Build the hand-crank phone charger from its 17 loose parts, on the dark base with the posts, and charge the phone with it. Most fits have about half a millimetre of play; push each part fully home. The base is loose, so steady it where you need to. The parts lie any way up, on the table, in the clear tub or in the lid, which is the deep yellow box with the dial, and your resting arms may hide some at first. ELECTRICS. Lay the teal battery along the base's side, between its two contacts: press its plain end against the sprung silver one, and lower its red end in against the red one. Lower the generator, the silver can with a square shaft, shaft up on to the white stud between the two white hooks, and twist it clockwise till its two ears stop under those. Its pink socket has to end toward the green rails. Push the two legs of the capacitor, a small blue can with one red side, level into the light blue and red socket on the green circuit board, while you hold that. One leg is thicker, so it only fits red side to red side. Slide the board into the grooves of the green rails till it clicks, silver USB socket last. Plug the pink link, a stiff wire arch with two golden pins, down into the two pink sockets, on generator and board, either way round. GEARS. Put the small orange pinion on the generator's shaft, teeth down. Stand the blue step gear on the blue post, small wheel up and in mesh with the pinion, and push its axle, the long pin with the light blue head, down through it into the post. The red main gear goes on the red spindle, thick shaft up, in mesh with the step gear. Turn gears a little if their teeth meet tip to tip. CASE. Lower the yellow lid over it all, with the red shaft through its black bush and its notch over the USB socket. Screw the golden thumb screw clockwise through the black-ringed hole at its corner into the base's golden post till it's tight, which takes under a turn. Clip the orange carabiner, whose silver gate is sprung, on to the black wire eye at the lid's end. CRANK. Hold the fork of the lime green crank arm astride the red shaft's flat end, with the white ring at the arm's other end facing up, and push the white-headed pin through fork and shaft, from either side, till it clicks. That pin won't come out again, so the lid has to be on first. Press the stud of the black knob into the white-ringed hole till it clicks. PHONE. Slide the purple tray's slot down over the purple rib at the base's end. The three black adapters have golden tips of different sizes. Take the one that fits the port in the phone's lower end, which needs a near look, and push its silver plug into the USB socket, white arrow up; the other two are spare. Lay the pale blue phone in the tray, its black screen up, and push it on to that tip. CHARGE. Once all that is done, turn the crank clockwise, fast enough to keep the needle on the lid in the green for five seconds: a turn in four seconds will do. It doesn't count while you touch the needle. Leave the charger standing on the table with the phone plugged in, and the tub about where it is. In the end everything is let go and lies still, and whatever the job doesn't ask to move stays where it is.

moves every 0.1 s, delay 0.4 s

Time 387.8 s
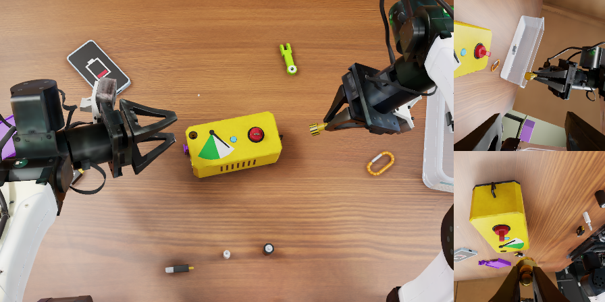C572 R541685321442580486512492401009 L485676316592525531514406532041

R455476493497498524492 L516497497489504494500
R456477494497499524492 L519499498493502496500
R458478493497498523492 L519502498494501498500
R470480492495499518492 L513509497491499499500
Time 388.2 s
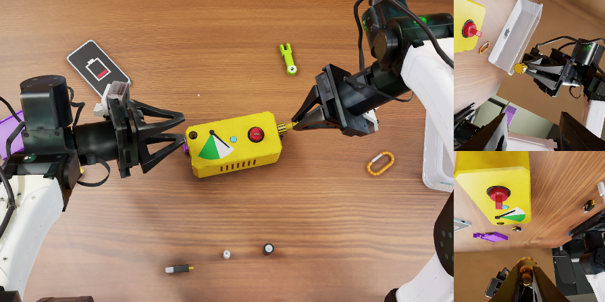C572 R528683320429568485516496401009 L489675315595519525506411546035

R475479493495499516492 L507514497491498500500
R477480494496499515492 L503513497493498501500
R477481494496499515492 L502513497494499502500
R480482493496499514492 L502512497495499502500
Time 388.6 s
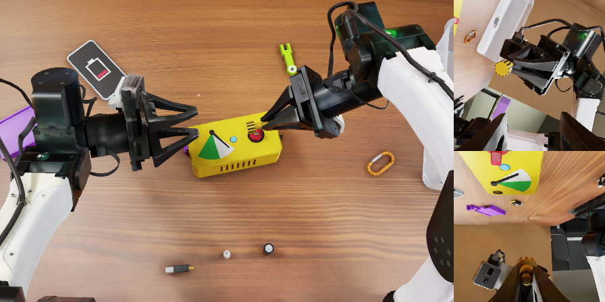C572 R517682320418556484519500402009 L494671316597514521503411546035

R483482493496499512492 L502511498497499502500
R485481493496498511492 L502509498
R486480493497498511492 L501507498
R486481494498498511492 L501504499
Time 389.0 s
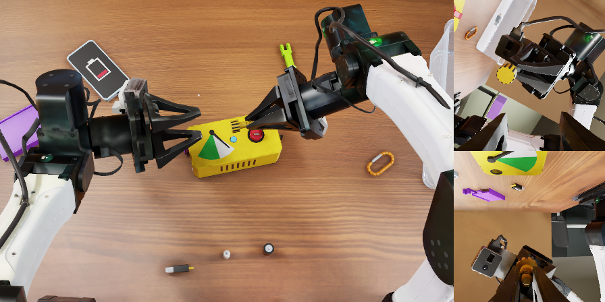C572 R511680320414548484519502402009 L495672316597515521502414551035

R486482493497498511492 L500502499
R489482492497498509492
R493482493497498508492
R495482494498498507492
